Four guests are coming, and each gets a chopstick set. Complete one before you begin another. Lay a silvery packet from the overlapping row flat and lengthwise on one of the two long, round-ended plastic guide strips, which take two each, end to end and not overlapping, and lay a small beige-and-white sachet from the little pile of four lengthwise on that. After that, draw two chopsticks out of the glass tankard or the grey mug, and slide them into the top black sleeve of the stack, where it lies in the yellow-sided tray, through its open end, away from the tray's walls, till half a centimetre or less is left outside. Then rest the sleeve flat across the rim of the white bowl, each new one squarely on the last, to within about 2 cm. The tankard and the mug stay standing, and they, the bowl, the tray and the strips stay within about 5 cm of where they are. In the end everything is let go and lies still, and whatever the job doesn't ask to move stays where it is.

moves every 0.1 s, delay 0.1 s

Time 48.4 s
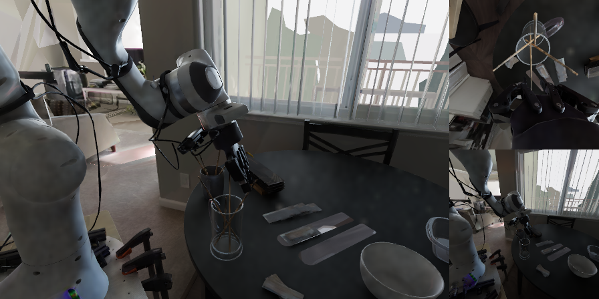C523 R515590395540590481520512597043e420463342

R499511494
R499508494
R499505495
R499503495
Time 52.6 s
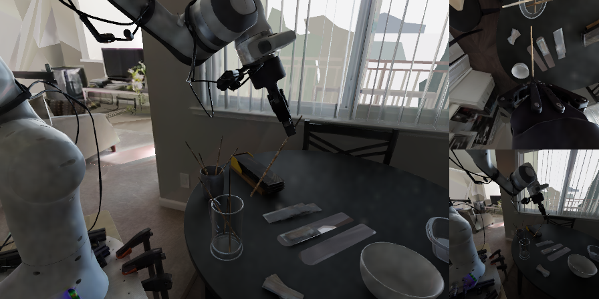C523 R539553394542589480522512597005e418463339

R534536522
R535537520
R535539520
R537542520
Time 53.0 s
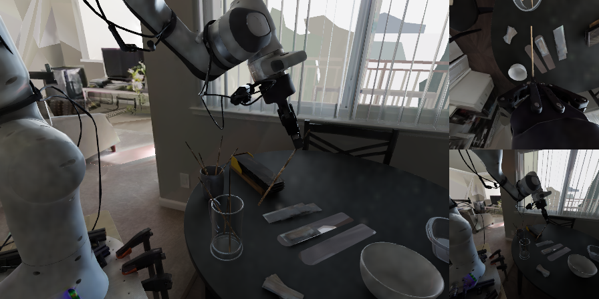C523 R546563397540589479521513597005e427463349

R532536517
R531535515508505503496
R530533514515509506496
R530532513519512508496
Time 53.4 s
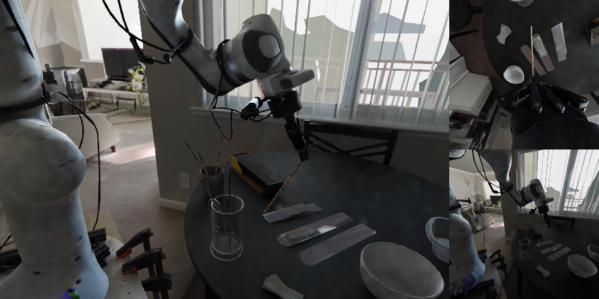C523 R551573401537591481523510597005e434465357

R532532510520514509496
R533533509519515509496
R533534509519515510496
R533535510519515510496
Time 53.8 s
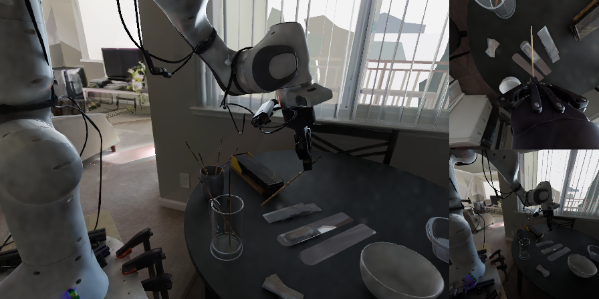C523 R555581403524597495537495593005e441467362

R532536511518515511496
R532536510517515512496
R530537509517515514496
R529536509517515515496
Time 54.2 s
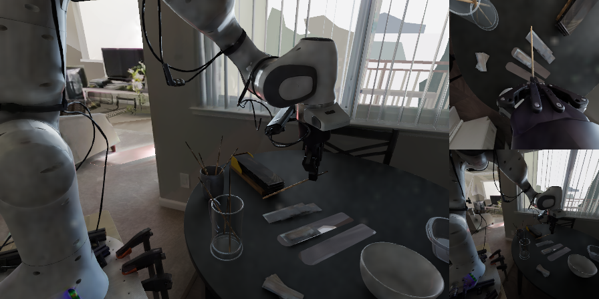C523 R560589405513599511552484584005e450472367

R529537509516516516496
R529537510516516517496
R529538511516516517496
R529539511515515518496
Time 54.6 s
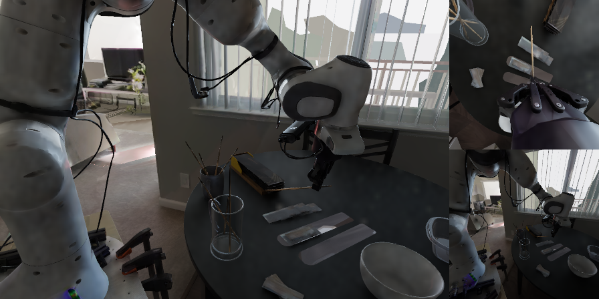C523 R564597406499597525568482571005e461478369

R528540511515515518496
R527540512514516519496
R526540512514516520496
R523532511510513515496
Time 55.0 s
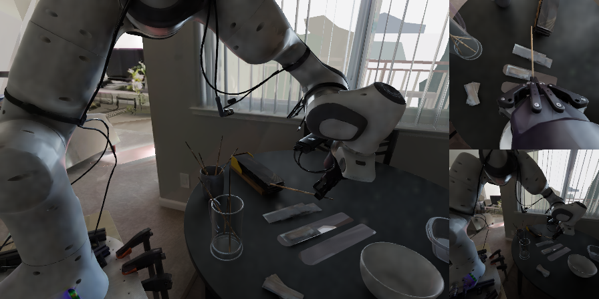C523 R567606409485591539580487559005e472488369

R520530511509512514496
R517528512508511513496
R514525513507511513496
R513523510506510511496
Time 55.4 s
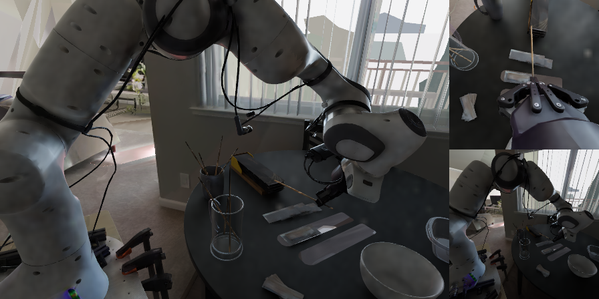C523 R569612411477585548586495551005e481496368

R512521509504508507496
R510519508502506505496
R508518509501504503496
R507517509501504502496
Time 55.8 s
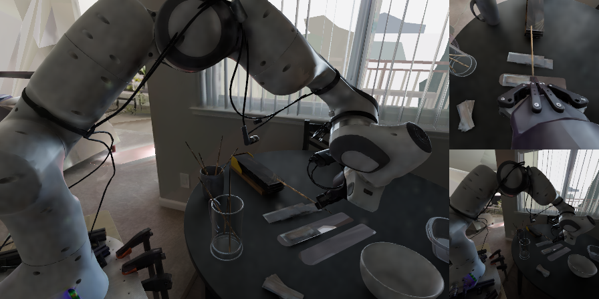C523 R570616413474582551588499547005e484501368

R507517508501504502496
R507517507501504502496
R508516505501504501496
R509515504501504501496
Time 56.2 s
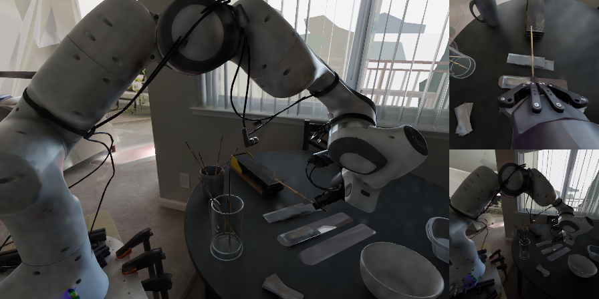C523 R569618415473581551588499548005e485502368

R509513503500504501496
R510512502500504501496
R510512502500504501496
R509512502500504501496
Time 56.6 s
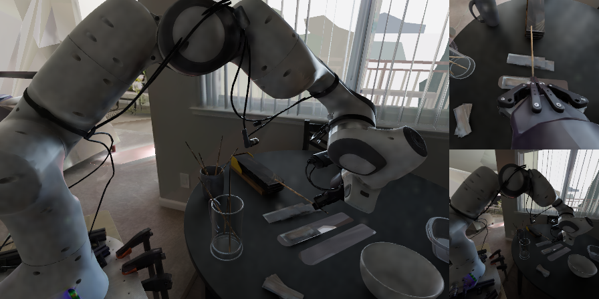C523 R569618415472581552588500548005e485503369

R508512501500504500496
R507509500500503500496
R506505499
R504501498
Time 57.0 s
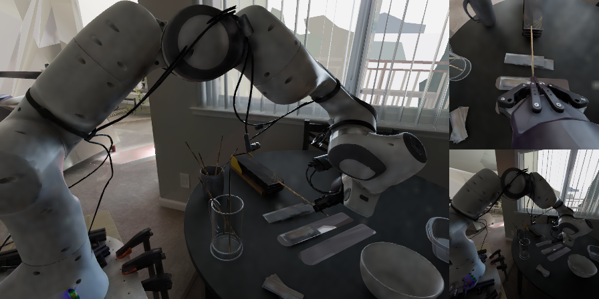C523 R571621416473580553589500545005e486505369

R502499499
R501498499
R499498500
R498498500
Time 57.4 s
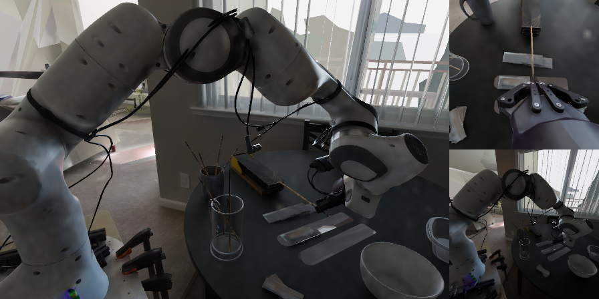C523 R572621416474581553590500544005e487506369

R498499500
R498499500
R498499500
R498499500
R498499500
R498499500
R498499500
R498499500
R498499500
R498499500
R498499500
R498499500
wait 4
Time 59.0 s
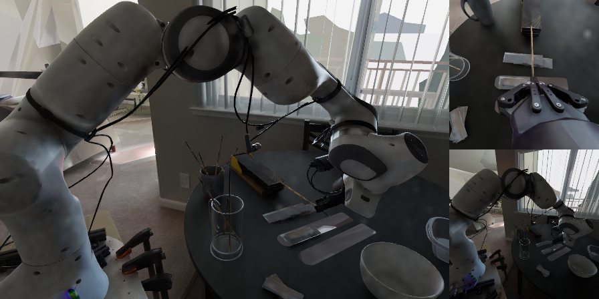C523 R571621415474581553590500544005e486505369

hold
R499506501
R499510502
R499512503
R500513503
R500512505
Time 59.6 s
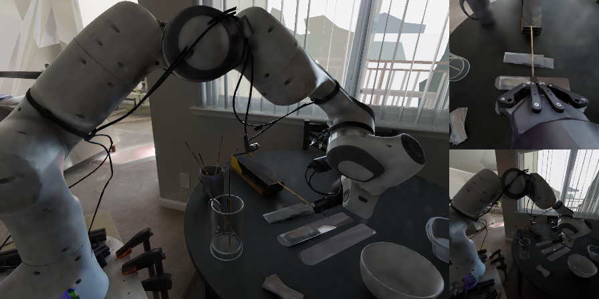C523 R570622416474581552590500544005e486505369

R500512507
R501511507
R501509507
R501508507
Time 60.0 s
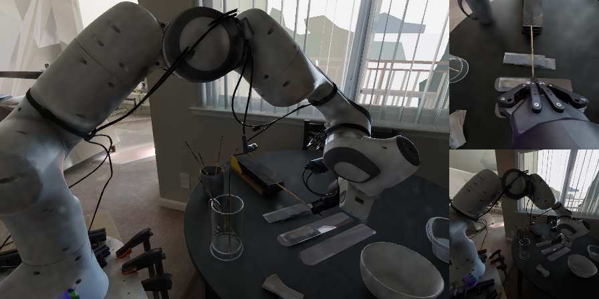C523 R569624417474581552590501544005e486505370

R502507505
R503506503
R503506502
R504506502
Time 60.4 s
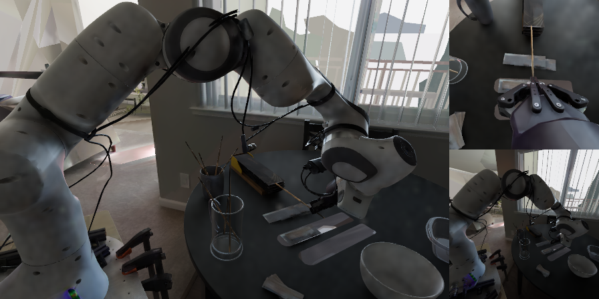C523 R569624418474581552590501544005e486505370

R504506501
R504504501
R504502501
R504500501
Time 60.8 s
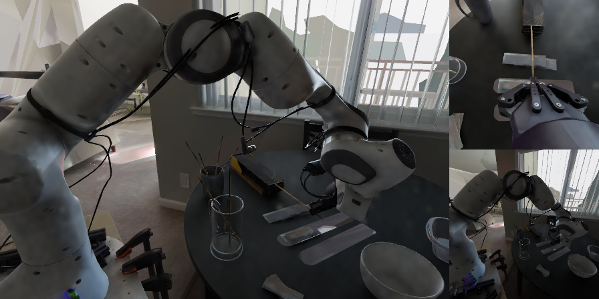C523 R569626418474581552590501544005e486506371

R503499501
R502499500
hold
hold
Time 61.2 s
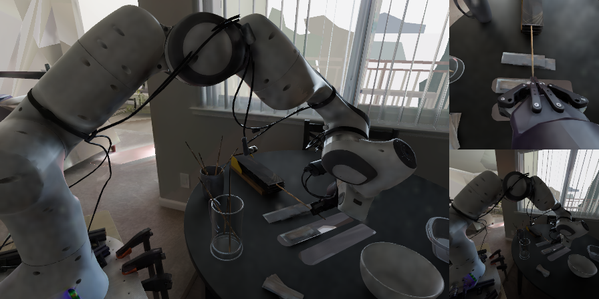C523 R570626419474581553590500544005e487507371

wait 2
R498500501
R498501502
R498501502
R498500502
hold
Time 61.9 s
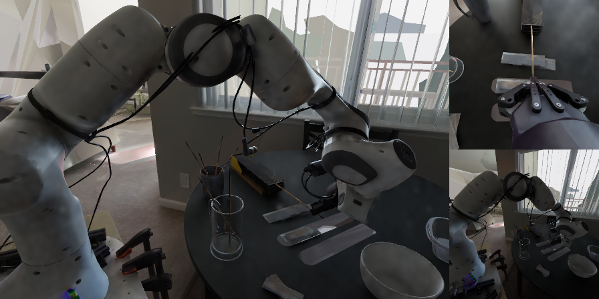C523 R570626419474581553590500544005e487507371

hold
hold
hold
R499500501
R499501502
R499501502
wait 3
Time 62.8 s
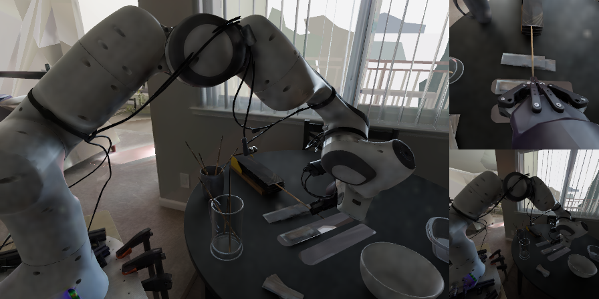C523 R569627420474581553590500545005e487507371

hold
R499501500
R499502500
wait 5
R499501502
R499501503
R499501503
R499501502
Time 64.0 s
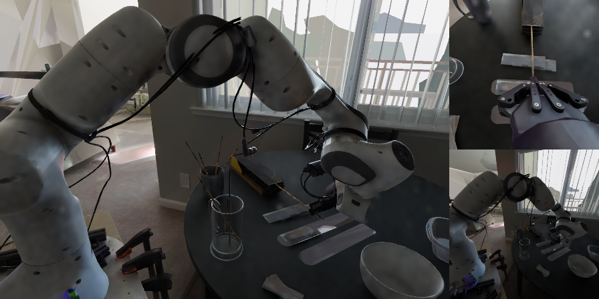C523 R569627420474581553590500545005e487507371

hold
hold
hold
hold
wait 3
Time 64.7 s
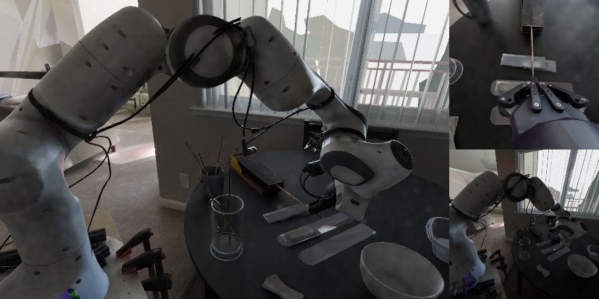C523 R569627421474581553589500545005e487507371

hold
R499501500
R499501501
hold
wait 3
